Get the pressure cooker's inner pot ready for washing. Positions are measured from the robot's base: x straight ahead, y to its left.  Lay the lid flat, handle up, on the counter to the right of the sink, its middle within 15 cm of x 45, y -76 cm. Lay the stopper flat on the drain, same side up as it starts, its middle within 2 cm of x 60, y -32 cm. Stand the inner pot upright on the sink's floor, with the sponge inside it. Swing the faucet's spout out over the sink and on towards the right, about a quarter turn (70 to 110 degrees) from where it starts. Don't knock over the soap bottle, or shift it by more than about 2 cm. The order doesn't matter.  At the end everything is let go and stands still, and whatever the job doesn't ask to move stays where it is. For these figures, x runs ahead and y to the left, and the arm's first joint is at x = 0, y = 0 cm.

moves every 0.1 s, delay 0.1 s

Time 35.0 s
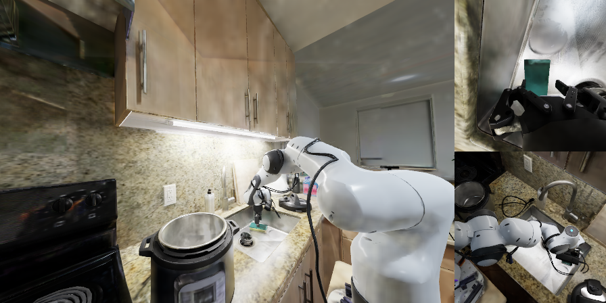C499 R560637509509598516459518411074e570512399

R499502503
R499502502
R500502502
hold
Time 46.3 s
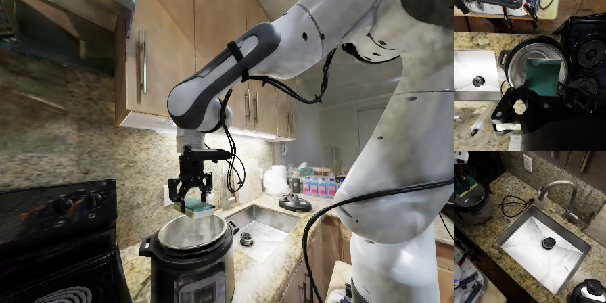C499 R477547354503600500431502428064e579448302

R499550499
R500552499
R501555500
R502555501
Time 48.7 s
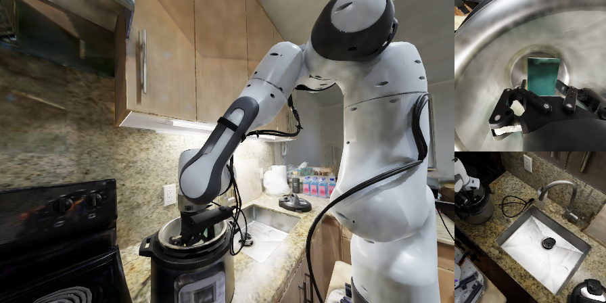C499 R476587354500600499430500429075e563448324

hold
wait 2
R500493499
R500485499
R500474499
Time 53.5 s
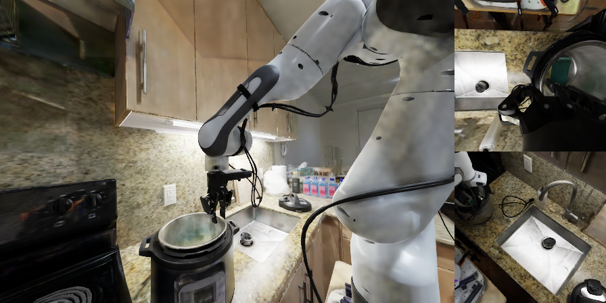C499 R494562371501600498430499429031e580447304

R497506502
R498505502502500500469
R499503502501501500469
R500502502501501499471
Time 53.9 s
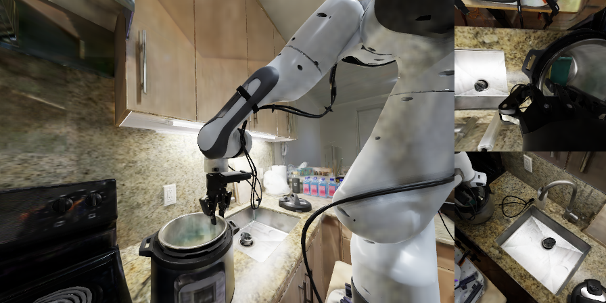C499 R493563371500600499430499428024e579447305

R502498502500501499480
R501498501500501499488
R501498501500501499489
R501498501500501499489
R501498501
R501492501
R501486501
R501479500498500501490
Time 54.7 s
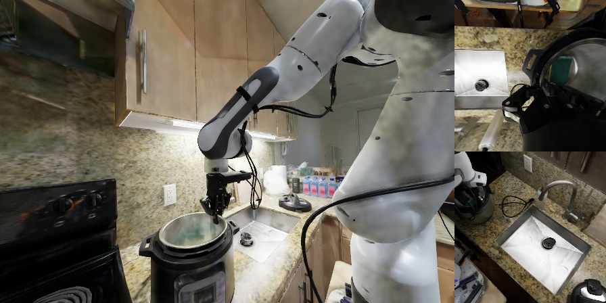C499 R493563371500600500430500429011e580447304

R501473500497500502490
R500465500493500506490
R499459499490500510490
R498455499488499514490
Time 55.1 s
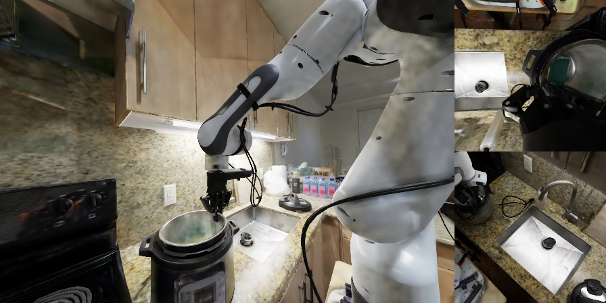C499 R493560371498600496429496430011e581447304

R498453499487498515490
R498452499487498516490
R497452498487498516490
R496452498488498515490
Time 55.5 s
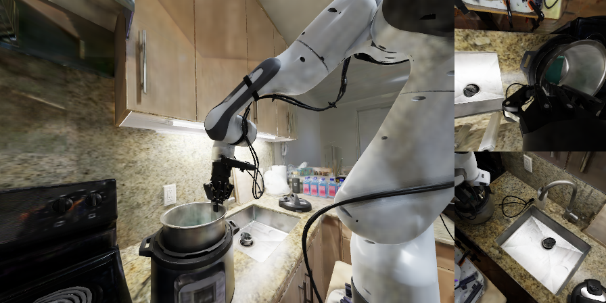C499 R493551371485597483430477433011e585447303

R496451498489498514490
R496448497492497511490
R497446498495497508490
R498444498498497506490
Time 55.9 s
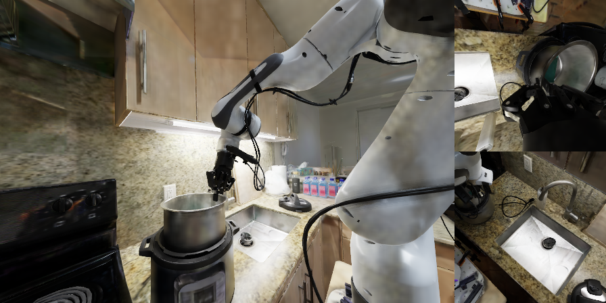C499 R493543371478594475432467435011e587448303

R498443498499498505490
R500447498499498504490
R501452498499499503490
R502464498
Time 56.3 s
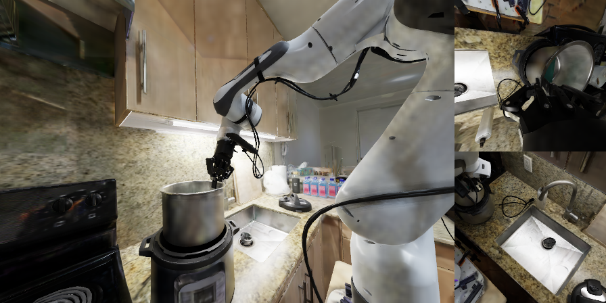C499 R492531371475593474434464434010e589448301

R502474499
R503481499
R503484500
R503484500
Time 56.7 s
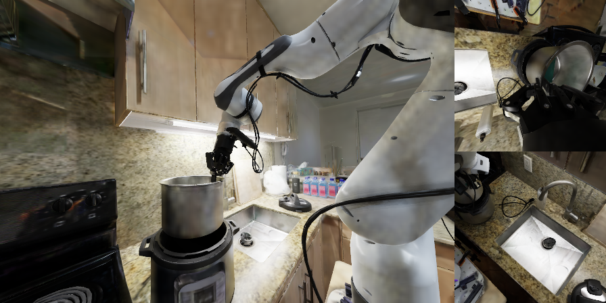C499 R491527370474593474434463434010e590448300

R503484500
R502485500
R501489500
R500494499
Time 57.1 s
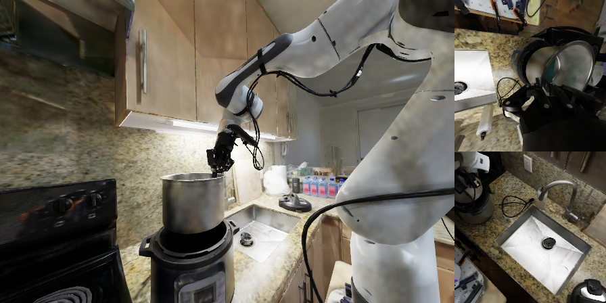C499 R492524371474593473435463434010e590448300

R500499498
R499501498
R500502499
R500502500
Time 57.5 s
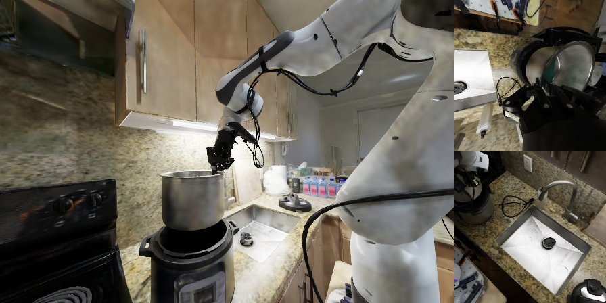C499 R492523370474593473435462434010e591448300

R500502501
R500502501
R500502500
R500502500
R500502500
R500502500
R505502507
R511502513
R521501526
R530500537
R539499548
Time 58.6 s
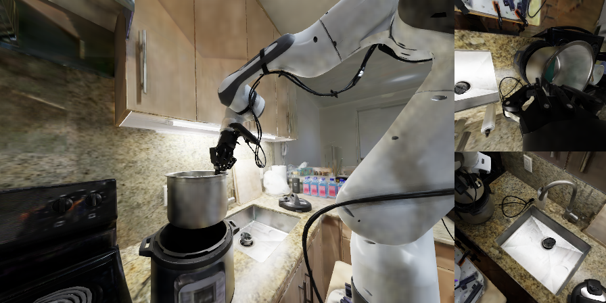C499 R496523374474593474434463435010e591448301

R545498556
R547496560
R546495562499497500490
R544498563499496500490
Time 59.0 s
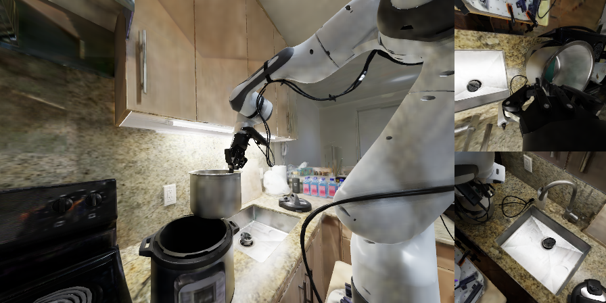C499 R510524390473593474433463435010e590447305

R543502563499496500490
R541509563499496500490
R540515563499496500490
R537523560499496499490
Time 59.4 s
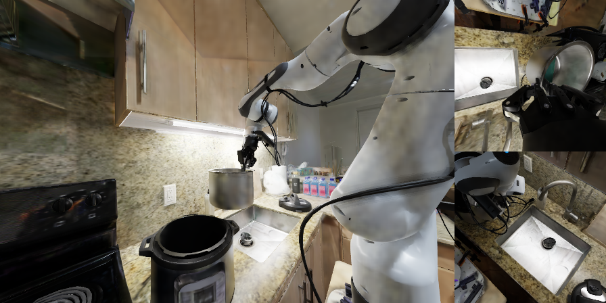C499 R525526409473593474434463435010e586446316

R534528558499496499490
R529534555499496500490
R526539555500497500490
R523546553501497500490
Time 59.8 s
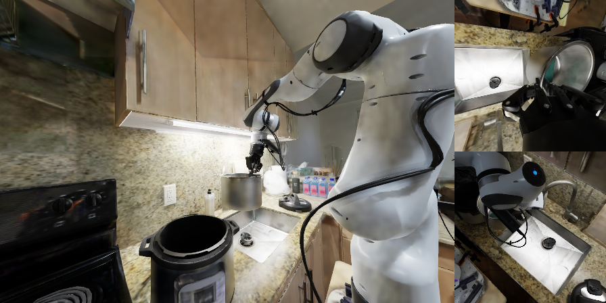C499 R534534422474593473434462435010e582446327

R520550552501497501490
R518553549501497501490
R516554548501497502490
R514554547501498503490
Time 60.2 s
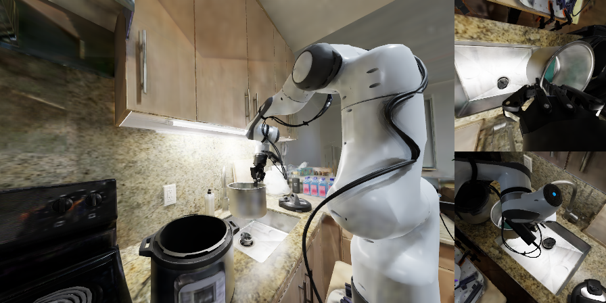C499 R542549435476593473434464434010e577449341

R512555546501498503490
R509552540501498503490
R507550534501498503490
R503548526501499504490
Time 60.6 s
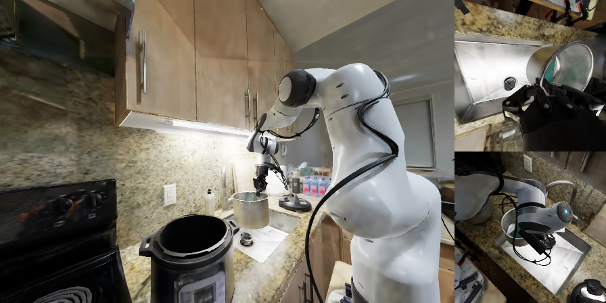C499 R547566445478593473434465434010e573454354

R500546519501499504490
R498546513501499504490
R496546509501499504490
R495549507501499504490
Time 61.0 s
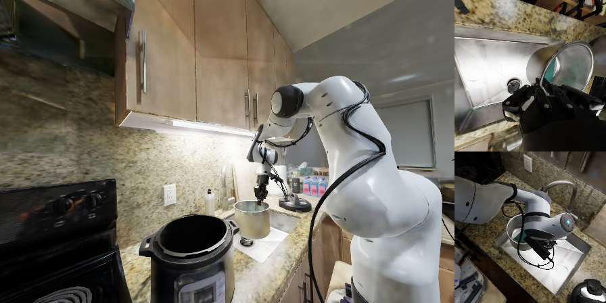C499 R549580450478593472434465434010e570460363

R494553506501499504490
R494556504501499504490
R495559503501499504490
R496557502501499504490
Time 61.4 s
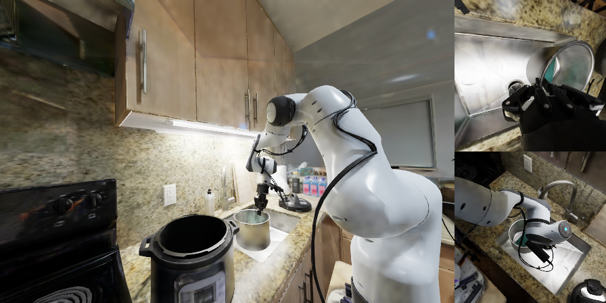C499 R549595451478594472434465434010e567465370

R496555502501499504490
R496545503501499505490
R495535504501499505490
R495525505501499505490
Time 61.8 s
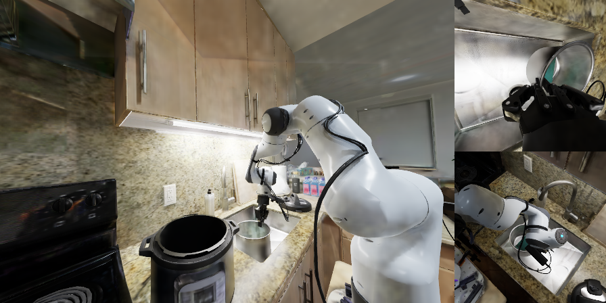C499 R549611450478594472434465434010e565472376

R494519505501500505490
R494516505501500505490
R494515504501500505490
R495511503501499504490
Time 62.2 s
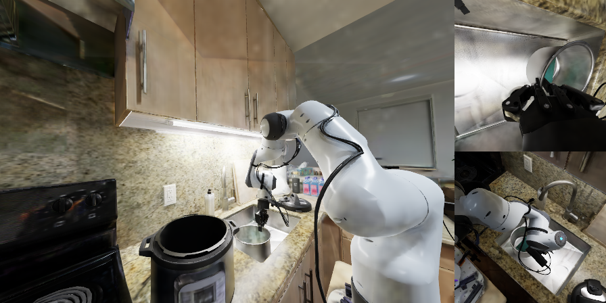C499 R549617450478593472434465434010e564475380

R495508503501499504490
R495504503501499505520
R495502503501500505520
R495502502501500505519
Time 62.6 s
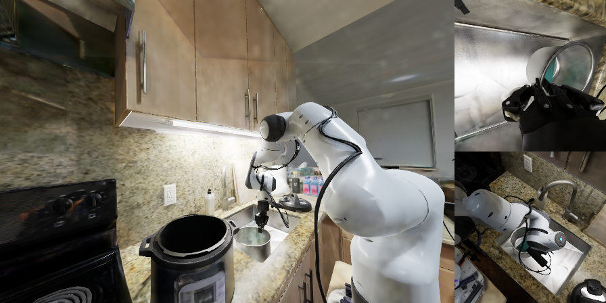C499 R549619451478594472434465433014e564477381

R496503500501500504511
R498504498500499503500
R499504498
R499504498
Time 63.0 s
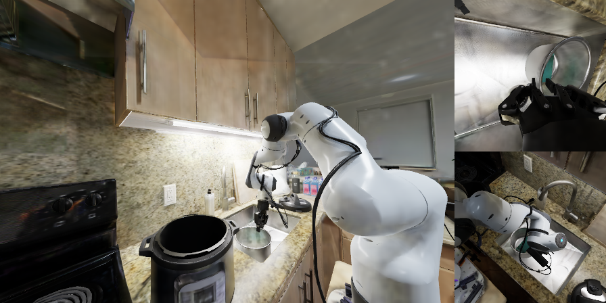C499 R548618452475593473436463433030e565477381

R500504498
R500503498
R500502499
hold
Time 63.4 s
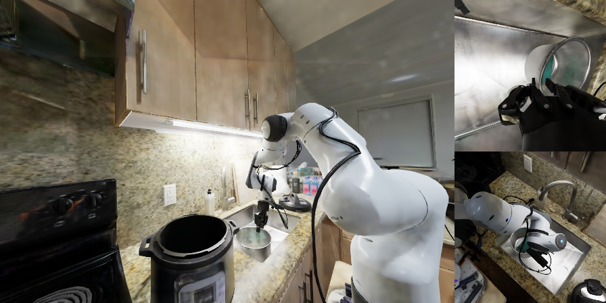C499 R547619451474593472436462433030e566477381

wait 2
R503493502
R505486504
R505474507
R506462509
R497450508504503502500
R489442504507506504500
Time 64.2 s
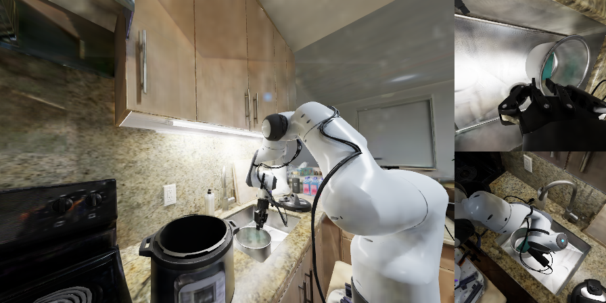C499 R547615454474593475436463432030e566475380

R476433499510509507507
R466428494513512509507
R459424492515513510509
R456423489516514510500
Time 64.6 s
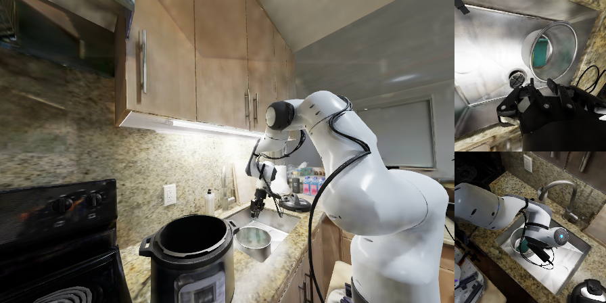C499 R540598459464593487434466433037e568466371

R456423488516514509507
R457424487517514509500
R458426487517514509507
R459427488516514510500
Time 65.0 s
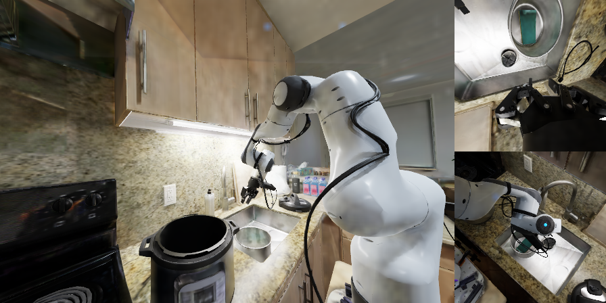C499 R526576460454588509429470436044e570456356

R460428488516513510507
R461429490516513510500
R466437490514512509505
R470445490512510508500
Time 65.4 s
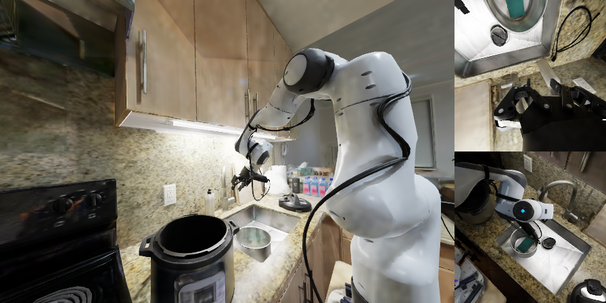C499 R512556460447579531424473440052e572450342

R479459491509507506500
R486469492506505505500
R494482493504503503500
R498490494
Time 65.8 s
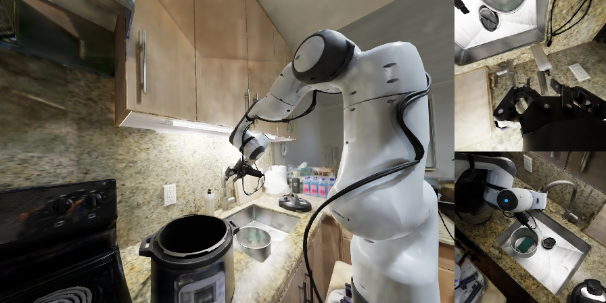C499 R505543459445572542422473444054e573448335

R500495494
R500496494
R500496494
R499496494
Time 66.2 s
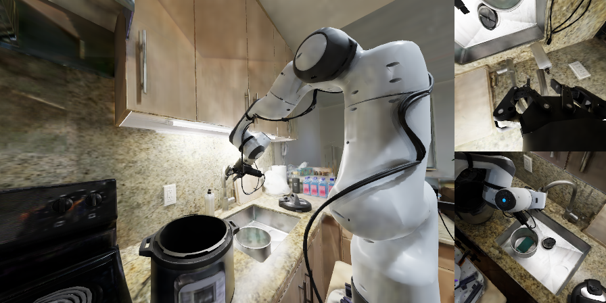C499 R505542459445571543421473445054e573448334

R499496494
R500497495
R500498497
hold
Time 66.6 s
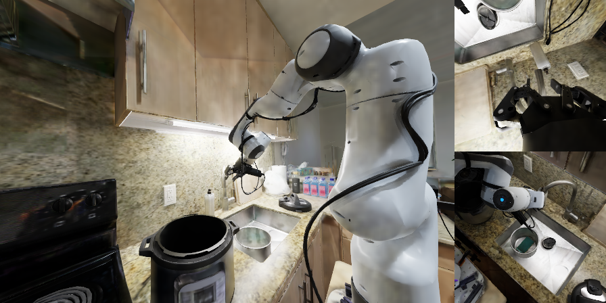C499 R504541458444571544422473444054e574447333

hold
hold
hold
hold
hold
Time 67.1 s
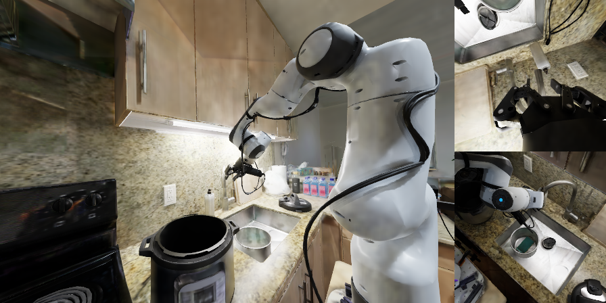C499 R505541458444571544422473444054e574447333

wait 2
R494506505
R489512508
R480523515499501500500
R473531522
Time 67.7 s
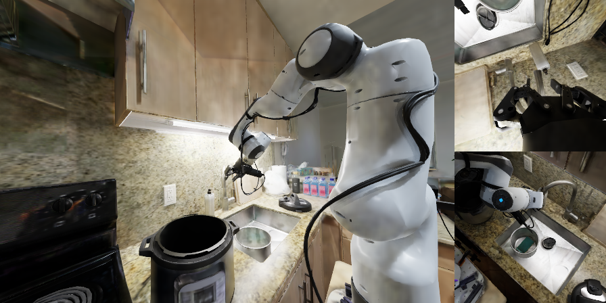C499 R504543457444571543422473444054e573448334

R471535528
R472537532
R490527529502497498500
R508516524504495497500
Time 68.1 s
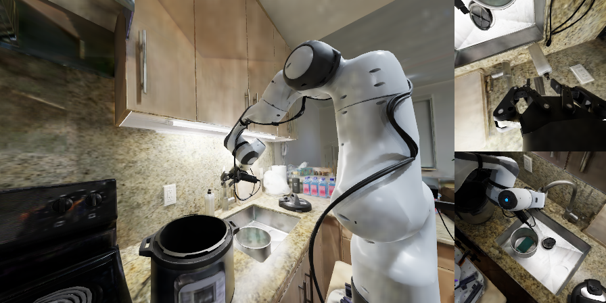C499 R497552461444571543422472444054e568450341

R526506521506493497500
R537499519506491497500
R549497523507488496500
R559497526507486496500
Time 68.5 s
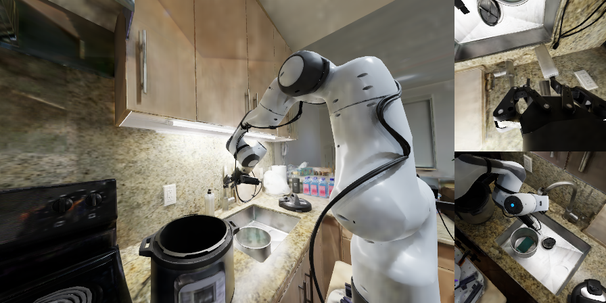C499 R503555465445572543425479437054e567452345

R562497532508485495500
R561497536508484494500
R553497542508483494500
R546499547508482494500
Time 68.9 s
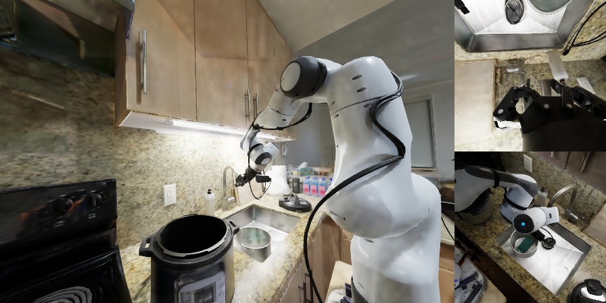C499 R521554473443571542433489426054e572452348

R538502555508482493500
R535505561508482493500
R528506566508483493500
R524508570508483494500
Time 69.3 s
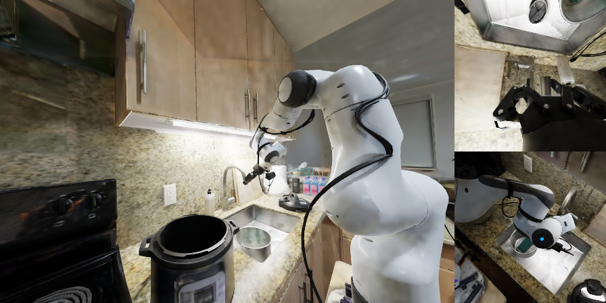C499 R534552486441570539446501416054e573455356

R517509571507483494500
R513509571507483494500
R508510561505486495500
R505510551504489496500
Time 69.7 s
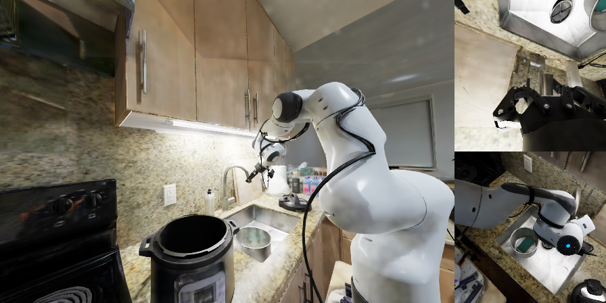C499 R538552503439570537459512410054e573463368

R503509534501492497500
R503508521500494498500
R504506512498496499500
R505505507498497500500
